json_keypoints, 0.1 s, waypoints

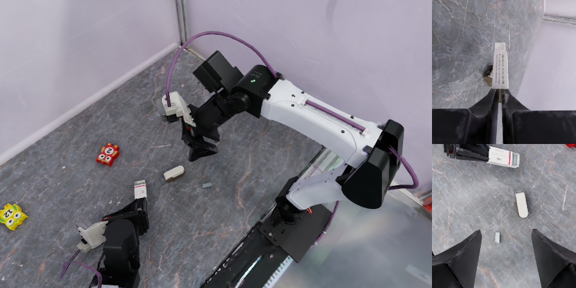R 272 -181 222, 34 69 -64, 89 -46 -2, 59. L 311 -26 77, 79 -44 -43, 34 -28 90, 3. Camera -1 8 805, 34 -36 -87, -72 -70 1
{"right": {"points": [230.9, -263.1, 299.1, 237.1, -162.5, 222.9, 307.2, -199.1, 221.4]}, "left": {"points": [216.7, 27.8, 128.2, 314.8, -28.7, 86.9, 307.0, -22.4, 66.1]}}

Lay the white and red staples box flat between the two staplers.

{"right": {"points": [231.1, -263.5, 298.7, 236.9, -162.4, 223.1, 307.5, -199.3, 221.2]}, "left": {"points": [221.8, 42.5, 107.1, 317.7, -15.7, 62.8, 307.9, -9.6, 40.6]}}
